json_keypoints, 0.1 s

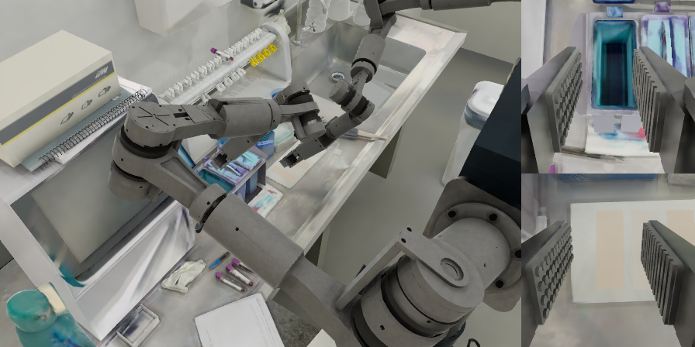R 453 -108 85, 58 -5 -82, -9 -100 0, 38. L 504 116 237, 57 0 -82, 0 -100 0, 28. Camera 15 649 961, 39 -55 -73, -82 -58 0
{"right": {"points": [383.6, -102.2, 182.9, 455.2, -79.0, 85.0, 450.1, -136.9, 84.8]}, "left": {"points": [435.8, 116.3, 335.7, 503.9, 92.4, 236.9, 503.8, 139.9, 236.8]}}

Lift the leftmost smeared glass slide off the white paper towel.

{"right": {"points": [386.8, -101.9, 176.5, 457.9, -78.6, 78.1, 452.6, -137.4, 78.1]}, "left": {"points": [435.8, 116.3, 335.7, 503.8, 92.1, 236.9, 503.8, 140.2, 236.8]}}
